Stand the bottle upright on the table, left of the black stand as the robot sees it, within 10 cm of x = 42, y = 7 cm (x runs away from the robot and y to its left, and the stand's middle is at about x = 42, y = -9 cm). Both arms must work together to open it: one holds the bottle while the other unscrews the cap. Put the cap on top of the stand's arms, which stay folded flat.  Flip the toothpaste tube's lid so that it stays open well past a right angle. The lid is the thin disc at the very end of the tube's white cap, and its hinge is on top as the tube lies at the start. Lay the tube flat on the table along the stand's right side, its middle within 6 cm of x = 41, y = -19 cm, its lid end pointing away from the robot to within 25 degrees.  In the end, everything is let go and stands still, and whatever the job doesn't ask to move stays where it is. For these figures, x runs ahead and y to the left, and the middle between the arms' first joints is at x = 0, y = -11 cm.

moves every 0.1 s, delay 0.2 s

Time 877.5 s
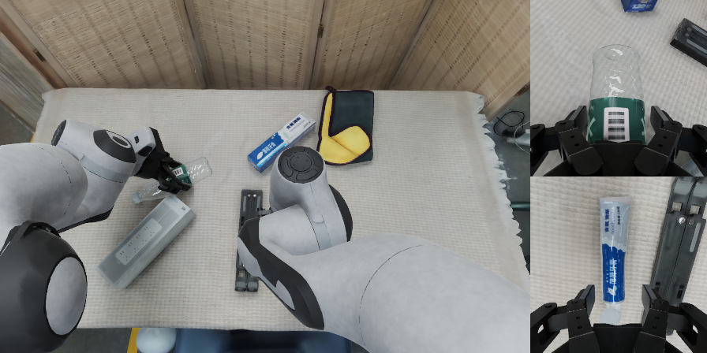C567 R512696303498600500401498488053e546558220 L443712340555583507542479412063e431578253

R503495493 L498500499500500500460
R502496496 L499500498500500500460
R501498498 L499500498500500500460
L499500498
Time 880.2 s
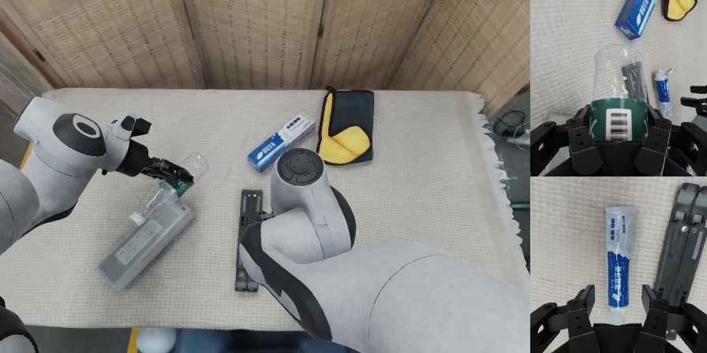C567 R514695301500600500401500488053e547557218 L450683325564576493574436479057e432564235

L508483468477481499490
L509485468477481498490
L509486468477481498490
L509488469478480497490
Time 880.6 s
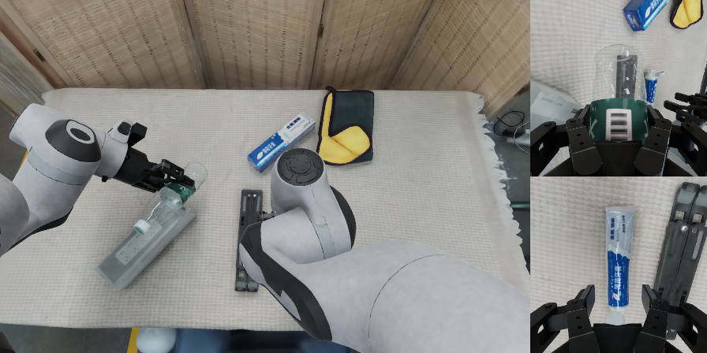C567 R514695301500600500401500488053e547557218 L452681317568573489573433511057e432562232

L510488470478480497490
R497493499500499501500 L511488470478479497490
R495487499500498501500 L511488470478480497490
R489473497500495501500 L511488471479481497490
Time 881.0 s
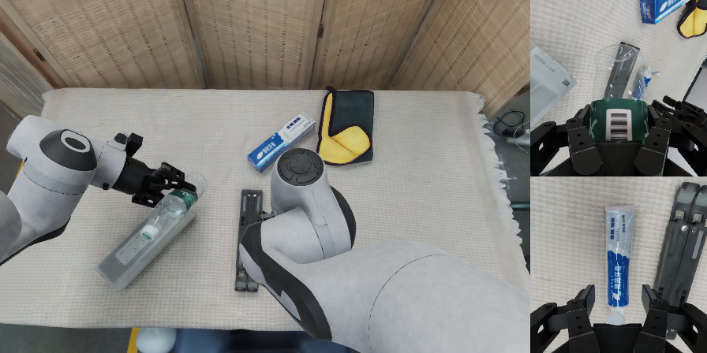C567 R513695301500600500401500488053e547557218 L454681312572569488568435535057e431561229

R484461495500493500500 L510488472480482497490
R485459493499493500500 L509488476483485498490
R486453491499492500500 L509488477484485498490
R487451490499491500500 L509488477484485498490
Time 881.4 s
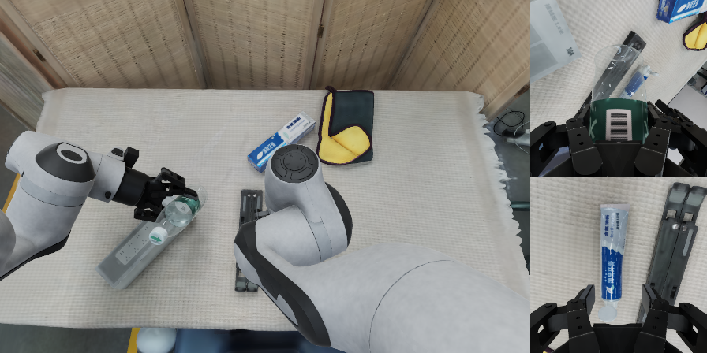C567 R509689301499600501401500484053e548556215 L456680307575565489558443558057e431559227

R490454490499491499500 L509488478485486497490
R489453490499491499500 L508491478485486497490
R488452490499491499500 L508494479484486497490
R489456490498491499500 L508496481485487498490
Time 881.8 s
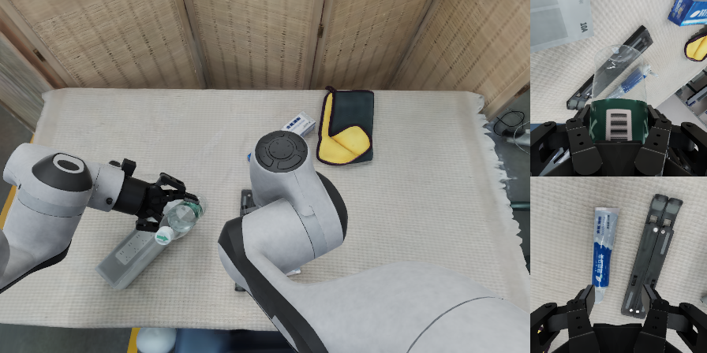C567 R503675300499600501403499477053e551554208 L458680302578562491546451574057e430558224

R489454490498491499500e515496480 L507500483484486498490
R488453490498490499500e515497482 L507503484484486498490
R490456491499491499500 L506505486485487498490
R488455491499491499500 L505508487484486498490
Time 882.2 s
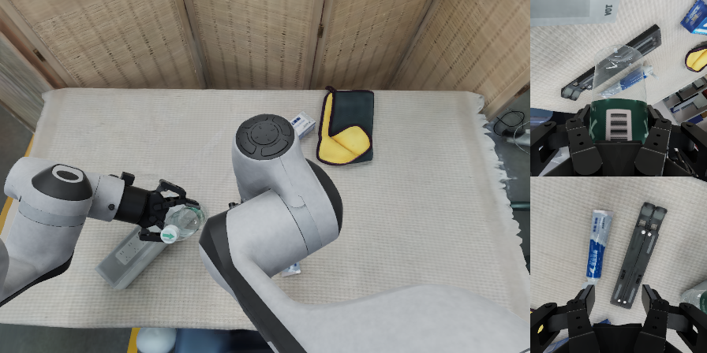C567 R498665299499600501404499471053e553553204 L459681299581559493536460584057e430558223

R487454490498490499500 L504512488483485499490
R489460491498491499500 L503512489485486499490
R481468491498493499500 L503515489484486499490
R472477491498494499500 L504516489483485499490
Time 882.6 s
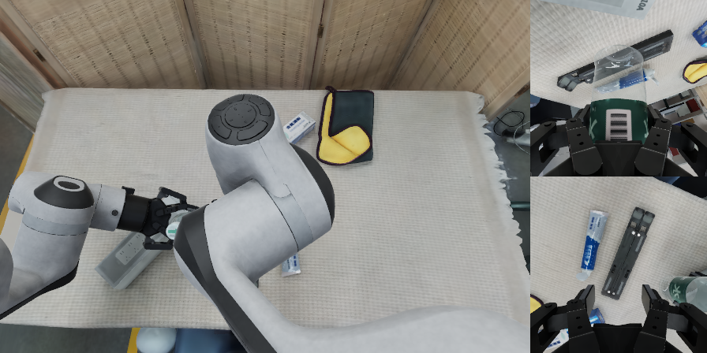C567 R492652298499600502407500464053e554552201 L460684297583556496522473594057e430558224

R473485491498495499500 L503514491485487499490
R466493491498497499500 L503514491485487500490
R462499493497499499500 L503514491485487500490
R459502494497500499500 L503514491485487499490
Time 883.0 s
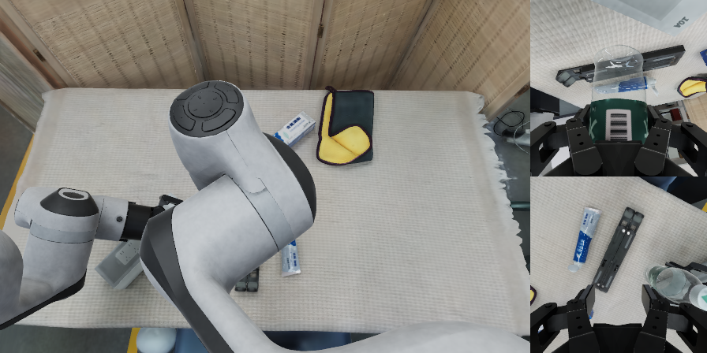C567 R484647296499600503409500460053e553552201 L461688295584554499511485598057e430559226

R459503494497500499500 L504515492488490499490
R463503495497500499500 L503516493491493500490
R468502496497501499500 L503516495494496500490
R474500497497501500500 L503514496495497500490
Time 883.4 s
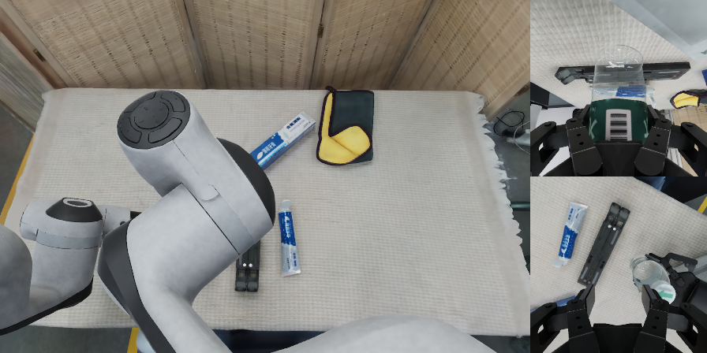C567 R472649294499600503409501459053e548553205 L461693293585553503500495600057e431560229

R480499497497501500500 L503511497496498500490
R485498497497501500500 L503509498497499500490
R488497496497501500500 L504508499
R489497496496501500500 L504508500
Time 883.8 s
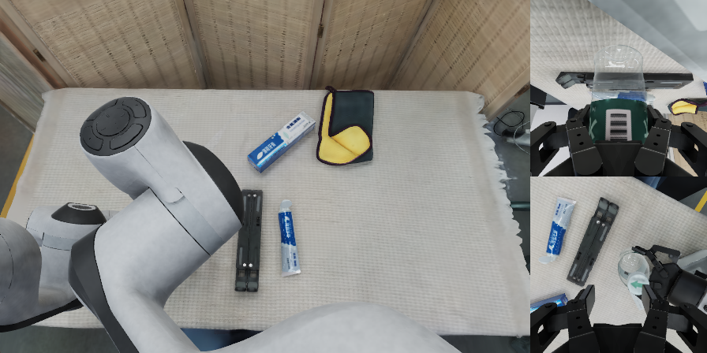C567 R465650294500600503409501459053e544554207 L461697293585553503497498600057e431562231

R489497495496501500500 L504508500
R489497495496500500500 L504509501
R489497494497500500500 L504510501
R492497494497501500500 L504508501
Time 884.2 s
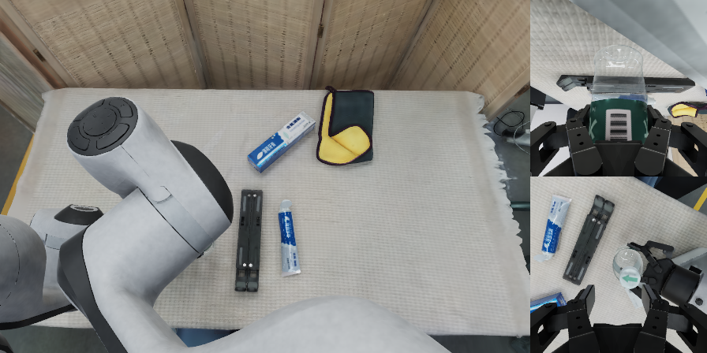C567 R462651294500600503409501459053e543555209 L461698292585553503497499600057e431563233

R495496494497501500500 L504505501
R498496495497501500500 L504503501
R499496496497501500500 L504501502
R500496496497501500500 L504501502
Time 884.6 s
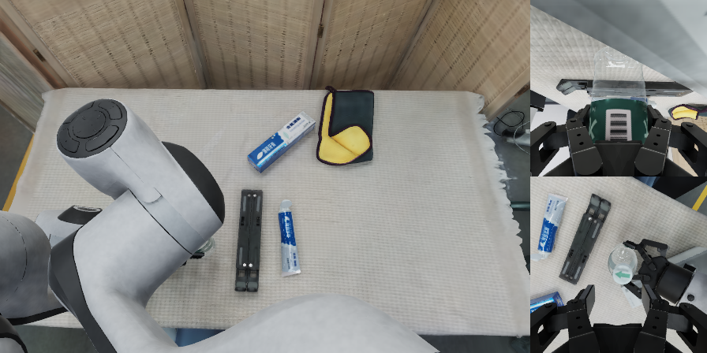C567 R460651293500600503409501459053e542555209 L461700292585553503497499600057e431563235

R500496496497500500500 L503501501
R500496496497500500500 L503501501
R500498497
R500499499
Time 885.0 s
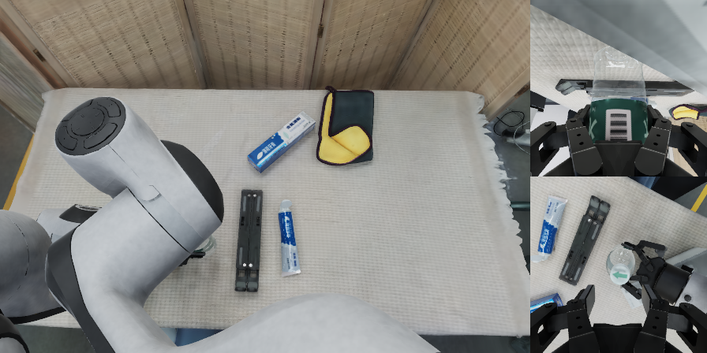C567 R460650293500600501409500460053e542555209 L462700292585553503498499600057e431564235

hold
hold
hold
hold
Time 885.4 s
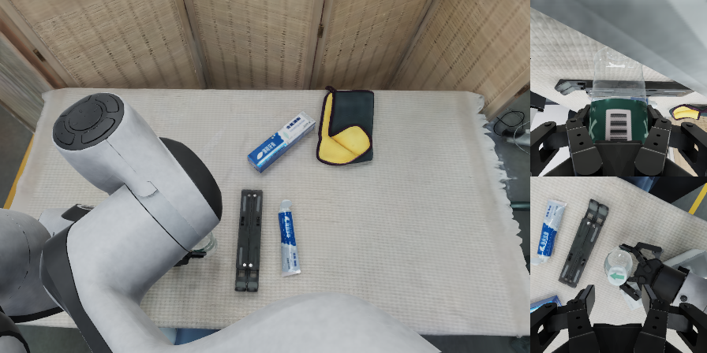C567 R460650292500600500408500460053e541555210 L462701292585553503497499600057e431564235

hold
hold
hold
hold
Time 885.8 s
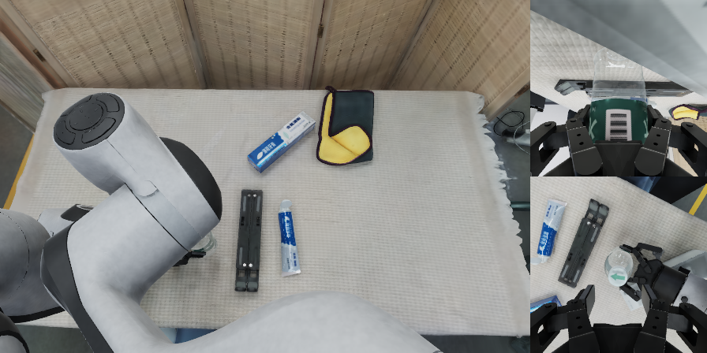C567 R460650292500600500409500459053e541555210 L462701293585553503497499600057e431564235

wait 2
R500513499
R501526498
R501535498
R501540498
R501530499
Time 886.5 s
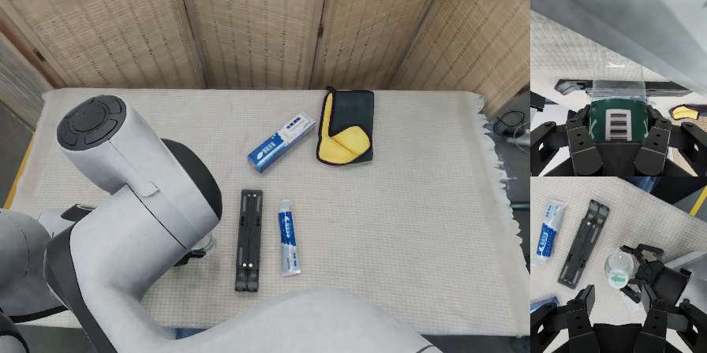C567 R460654292501600499409500459053e540556211 L462701293585553503497499600057e431564235

R501523499
R501517499
R501512499
R501510499
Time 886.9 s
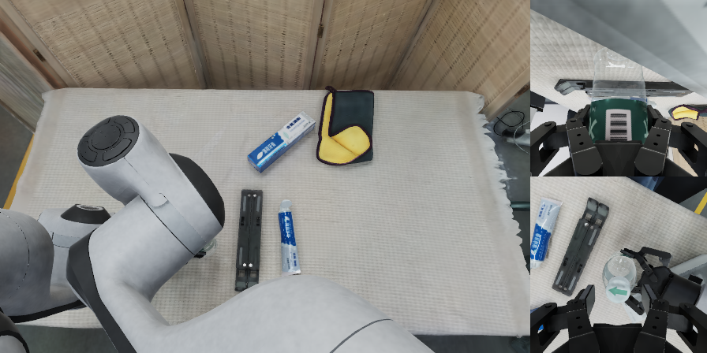C567 R460662292501600498409501459053e538557213 L462701293585553503497500600057e431564235

R501507499
R500505499
R500504499
R500504499
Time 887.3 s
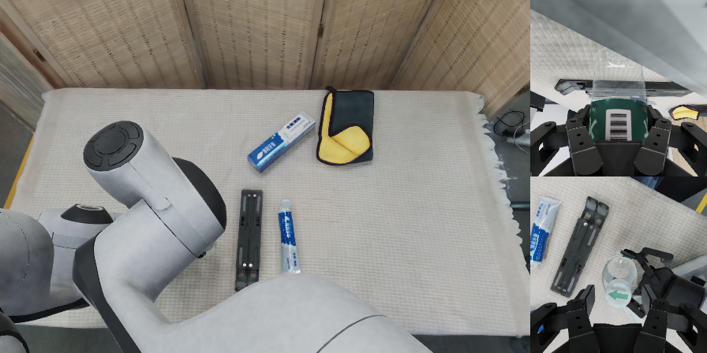C567 R461663292501600499409501459053e538557213 L462701293585553503497500600057e431564235

R501503499501500501460
R501502498501500501460
R501500499501500501460
R501498499500500501460
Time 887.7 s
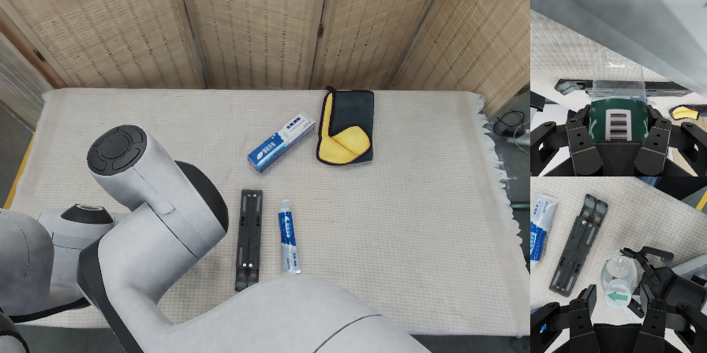C567 R460665292500600500409500459040e538557213 L462701293585553503497500600057e431564235

R501497498500500500469
R501497498500500500472
R501497498500500500472
R501497498500500500472
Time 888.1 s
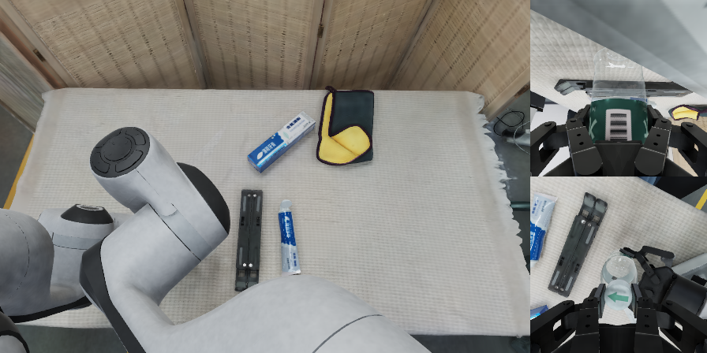C567 R461665292500600500409500459029e538557213 L462700293585553503497499600057e431564235

R501497498
R501497499
R500497499
R500498499
R500498499500476500490
R500499499500452500490 L498501499
R500499499500437500490 L498501499
R499499499500448500490 L498501499
R499500499500443500490 L498502499
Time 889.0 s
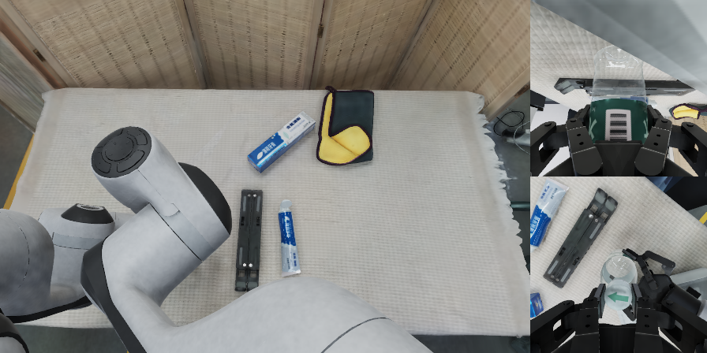C567 R461665292499600500427500431029e539557213 L462700293585552503497500600057e431564235

R499500499500438499490 L498502499
R499500499500450499490 L498502499
R499500499500445499490 L498502500
R498500499500439499490 L498502500
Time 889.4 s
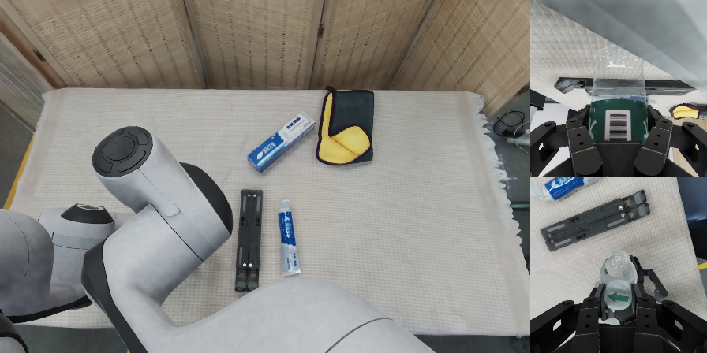C567 R461664292499600500476500403029e539557212 L462700293585552502497500600057e431564235

R498500499500450499490 L498502500
R499501499500445499490 L499502500
R499504499500440499490
R500506499499451498490
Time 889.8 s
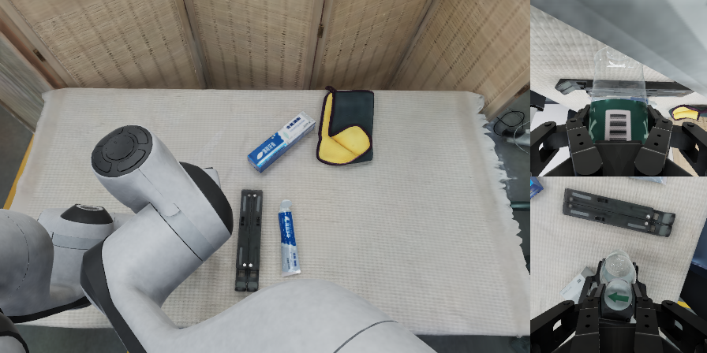C567 R461663292498600500537501407029e539556212 L462701292585553503497500600057e431564235

R500506499499446498490
R500503499499454498490
R500500499499460498490
R500495499499467498490
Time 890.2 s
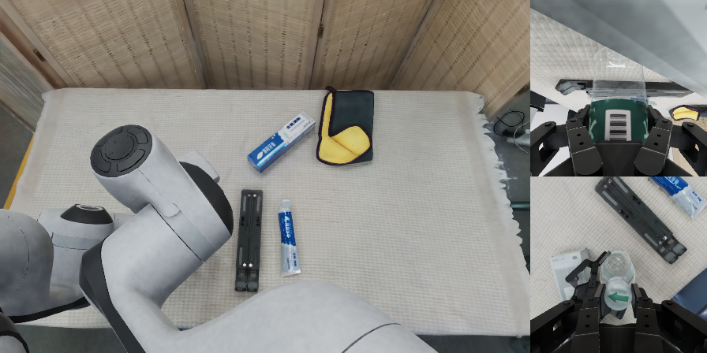C567 R461663292498600500575501434029e540556212 L462701292585553503497500600057e431564235

R500492499499470498490
R500488500499471498490
R501486502499472498490
R501491505499481498490
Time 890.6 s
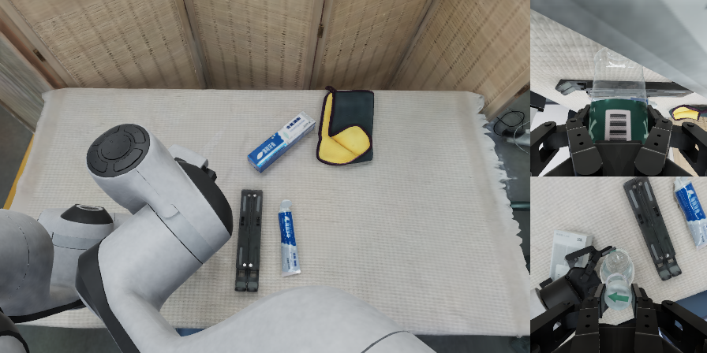C567 R460660290498600500593502463029e541556211 L462701292585553502497500600057e431564235

R501496506499490498490
R500501506499495498490
R500504506499498498490
R500505506498499498490
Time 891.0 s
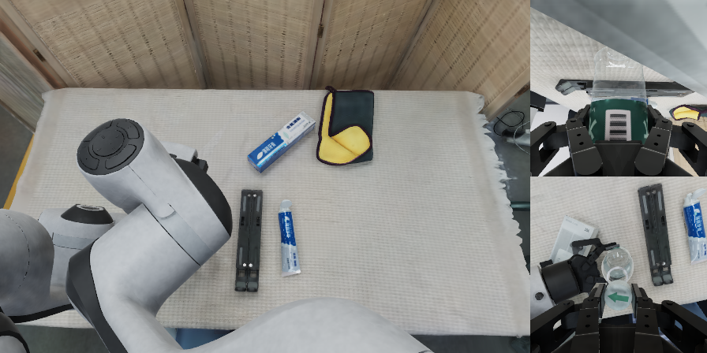C567 R461657290498600501597502477029e542555209 L462701292585553502497500600057e431564235

R500505506
R499505507
R498504507
R497504505
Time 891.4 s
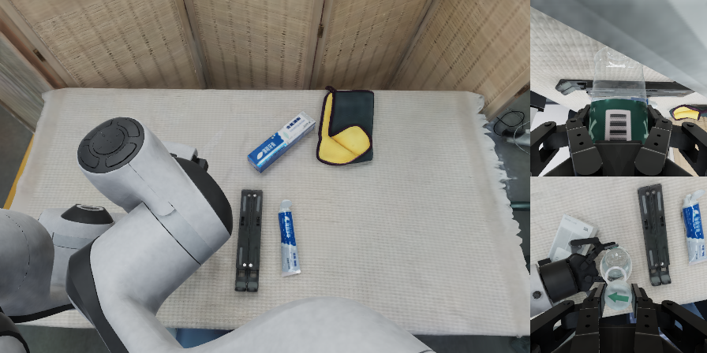C567 R461657290499600500598501478029e542555210 L462701292585553502497500600057e431564235

R497503503
R498502501
hold
hold
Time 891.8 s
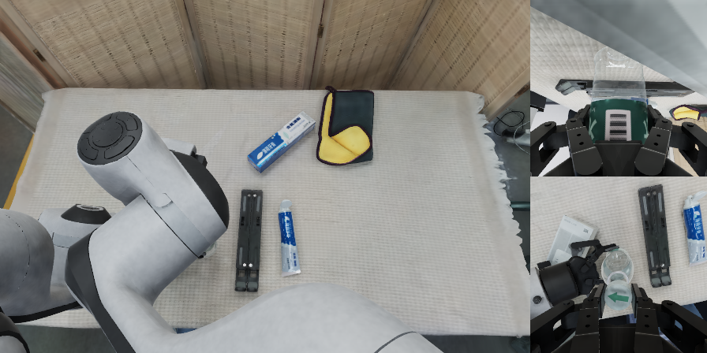C567 R460658292500600499598500478029e540556211 L462701292585553502497500600057e431564235

R502498500
R502498500
R502499499
R502499499
R502499499
R502499499
R502499499
R502499499
R502499499
R502499499
R502499499
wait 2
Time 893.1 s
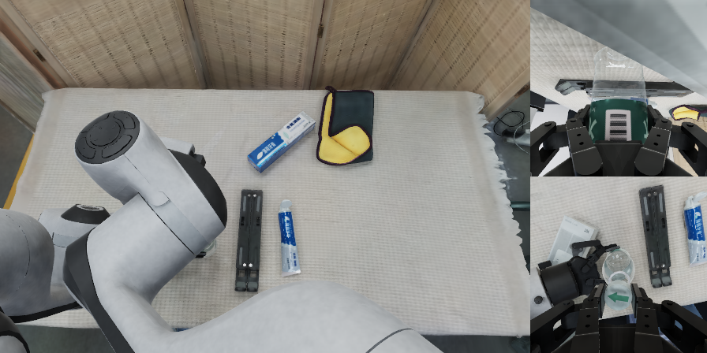C567 R460658292500600499598500479029e540556211 L462701292585553503497500600057e431564235

R501501499
R501502499
hold
hold
hold
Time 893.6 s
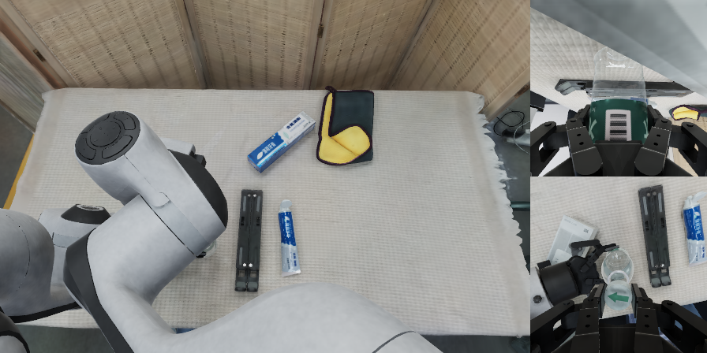C567 R461658291500600499598499479029e540556211 L462701292585553503497500600057e431564235

hold
hold
R506500503 L500500500500500500528
R513500506 L500500500500500500528
R527501510 L499500500500500500528
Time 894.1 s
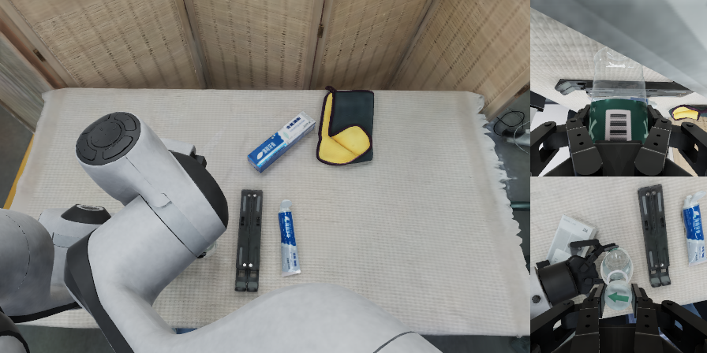C567 R461658291500600499598499478029e541556211 L462701292585553503497500600057e431564235

R537501513 L499500500500500500521
R537501513 L499500500500500500512
R536510513
R533518512501497501490
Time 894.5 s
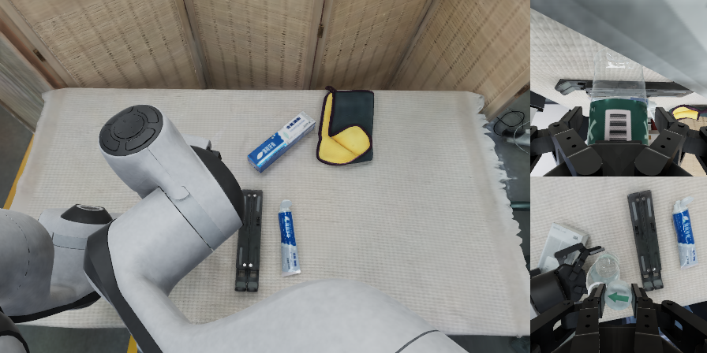C567 R470658295501600498597498476029e543555210 L462701292585553503497500600085e431564235

R526521509501497501490
R521530508501497501490 L498498500
R516537508501497501490 L495496500
R514542509501497501490 L493495500
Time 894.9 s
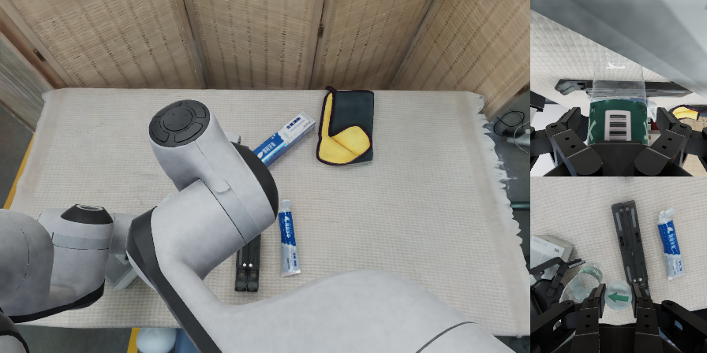C567 R480663298501600499597498476029e545555210 L462701292585553503497500600085e431564235

R513548510 L487491499
R512551512 L482487498
R512552513 L478483497
R508553512 L475478496
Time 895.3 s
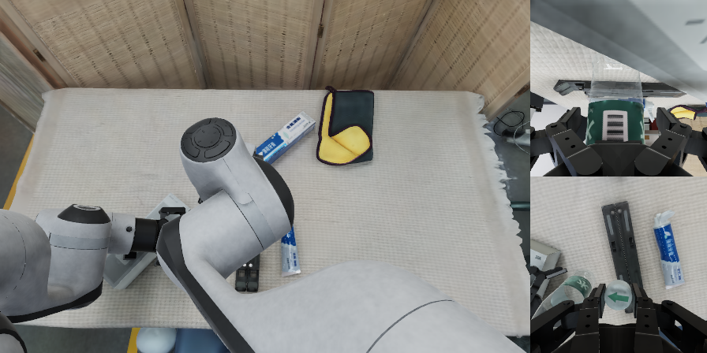C567 R485675299501600499597499476029e544556213 L459700293585553504496499600085e430564235

R505553511 L475474495
R503552510 L476473494
R500553509 L476473494
R498554508 L477473494497501499500
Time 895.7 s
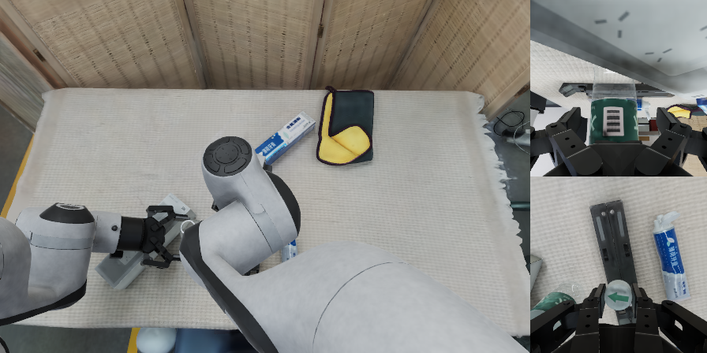C567 R488689301501600499597499477029e540559220 L451697294584554505496497600085e428562233

R497549508 L480475494497501499500
R497543507 L484477494497501498500
R496536508 L487479493497501498500
R496530508 L492484492497501498500
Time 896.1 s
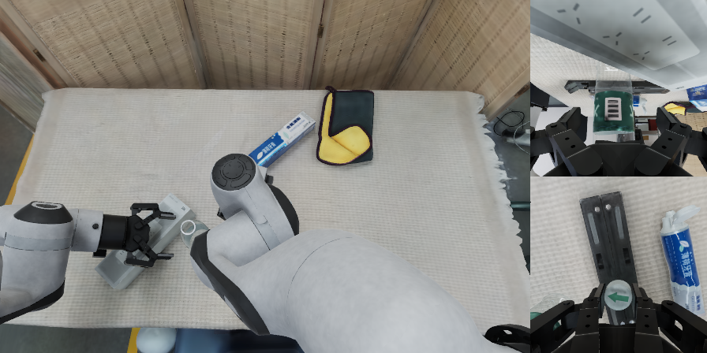C567 R489702301501600499597498477029e536562226 L445693294584554505496497600085e426561230

R496525508 L496487492497502499500
R495520509 L499489492497502499500
R495517509 L501489493497502499500
R495514509 L501489493497502499500
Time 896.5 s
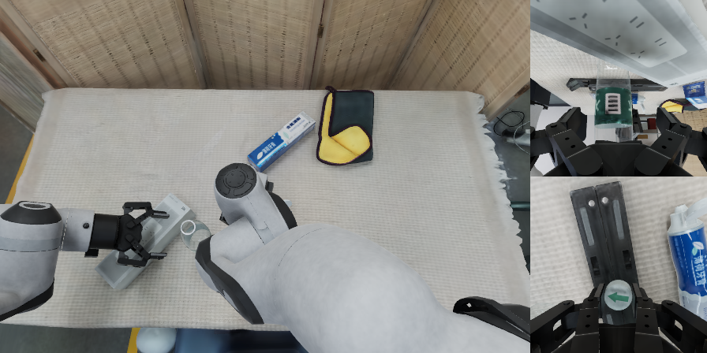C567 R489709301502600499597498477029e533565230 L443691294584554505496497600085e425560228

R495512509 L501489493497502499500
R495510509 L500491495
R495508509 L500493497
R494507509500498501518 L500497498
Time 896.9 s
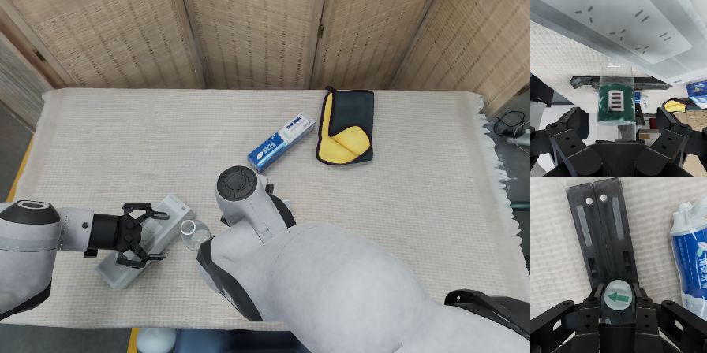C567 R489711300502600499597498477029e533566231 L443689292585553503497499600085e425560227

R494507509500498501518 L501500498
R495506508500499501518 L502502498
R496505506500500501512 L502502499
R497497503 L501502499
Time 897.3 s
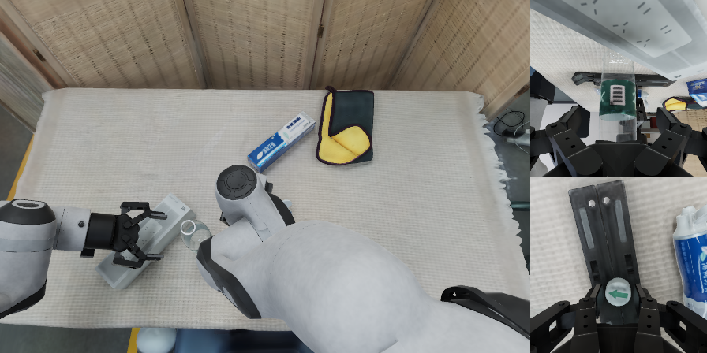C567 R489711302501600500598499478044e532567232 L442688292585553503497500600085e425559226

R498488500 L501502499
R498472499 L500502499
R500459497 L500502499
R502455494
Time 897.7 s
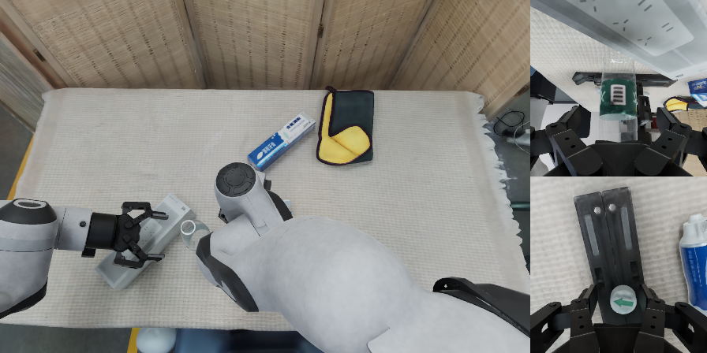C567 R488711304501600501598500479047e532567233 L443688292585553502498500600085e425559226

R503452491
R504455490
R505461488
R505467488
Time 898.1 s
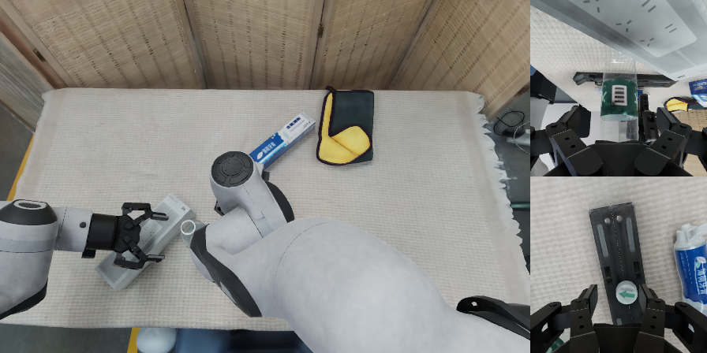C567 R486701306500600501598500478047e535564229 L443688292585553502497500600085e425559226

R506473488
R506478488
R506481489
R506482489
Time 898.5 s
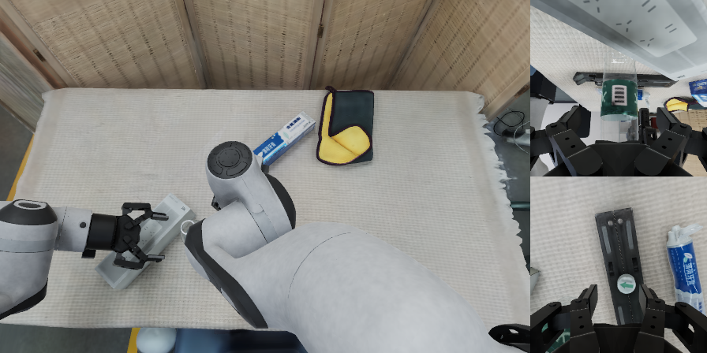C567 R486694306500600501598501478047e537561225 L443688292585553502497500600085e425559226

R506482489
R505481489
R505482489
R505484489
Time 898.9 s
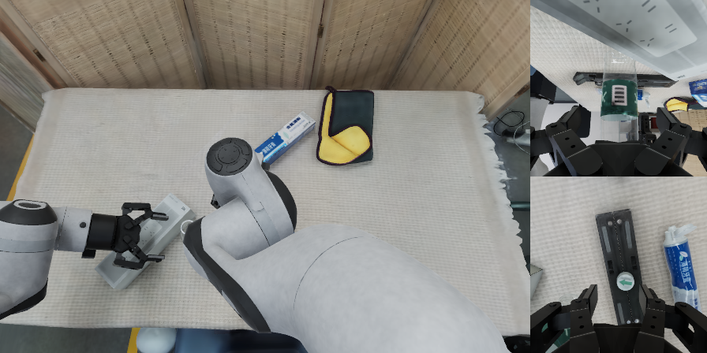C567 R487691305500600501598500478047e538560224 L443688292585553502497500600085e425559226

R505487490
R505489490
R505491490
R505491490
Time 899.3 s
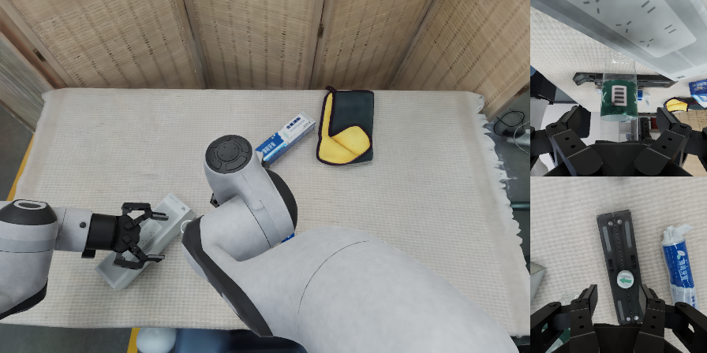C567 R487690305500600501598501478047e539560222 L443688292585553502497500600085e425559226

R505491490
R504492491
R503494493
R503497494
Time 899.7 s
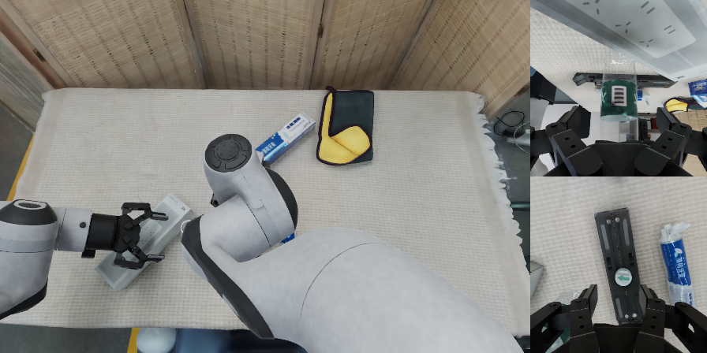C567 R487688304501600500598499478047e540559222 L443688292585553502497500600085e425559226

R502500495
R501502497
R500502499
hold
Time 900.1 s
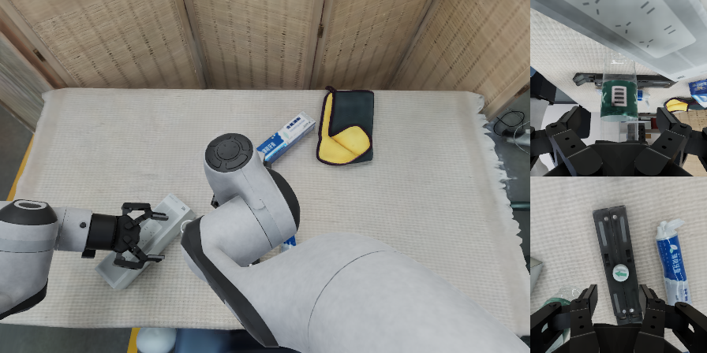C567 R488687303501600499598499478047e541559220 L443688292585553502498500600085e425560226

R499501502
R499501502
R499501502
R499501502
R499501502
R499501502
R499501502
R499501502
R499501502
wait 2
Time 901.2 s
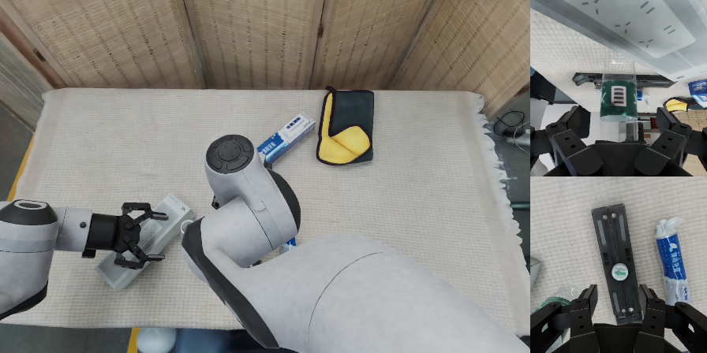C567 R488687303501600500598499478047e541558220 L443688292585553502497500600085e425560226

hold
hold
hold
hold
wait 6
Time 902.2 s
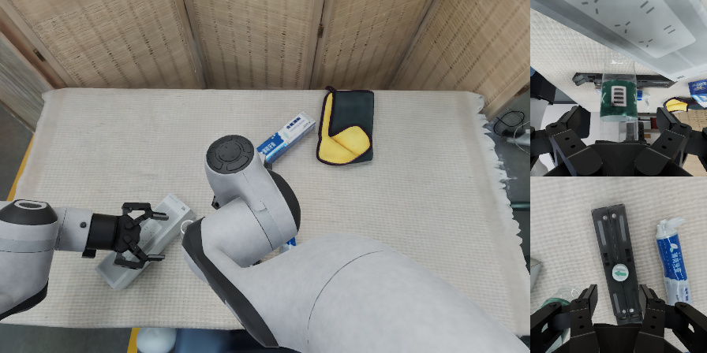C567 R488688303500600500598499478047e540559220 L443688292585553502497500600085e425560226

hold
